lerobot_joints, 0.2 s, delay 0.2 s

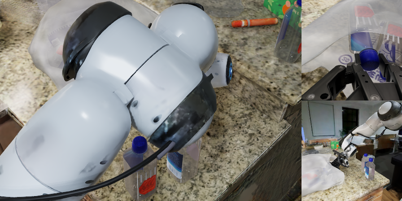R joints -24 45 34 -106 51 116 33, 546 288 55, -25 90 -35, 92 33 19, 31. Camera -20 -320 845, 52 42 -75, 63 -77 0
{"j1.pos": -23.7, "j2.pos": 44.8, "j3.pos": 34.2, "j4.pos": -106.1, "j5.pos": 51.1, "j6.pos": 116.4, "j7.pos": 32.8, "grip.pos": 36}

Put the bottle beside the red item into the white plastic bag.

{"j1.pos": -21.7, "j2.pos": 42.6, "j3.pos": 34.8, "j4.pos": -109.5, "j5.pos": 53.0, "j6.pos": 122.1, "j7.pos": 32.7, "grip.pos": 0}
